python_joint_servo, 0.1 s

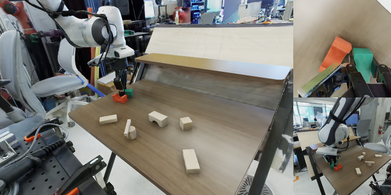R joints 19 51 -2 -91 1 143 65, 649 210 24, -1 0 -100, 74 67 -1, 30. Camera 283 -398 334, 57 69 -45, 74 -67 -10
arm.servo_j([0.338, 0.889, -0.034, -1.594, 0.017, 2.489, 1.137])
arm.gripper.move(0.030)

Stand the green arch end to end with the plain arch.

arm.servo_j([0.333, 0.770, -0.051, -1.680, 0.031, 2.457, 1.175])
arm.gripper.move(0.000)
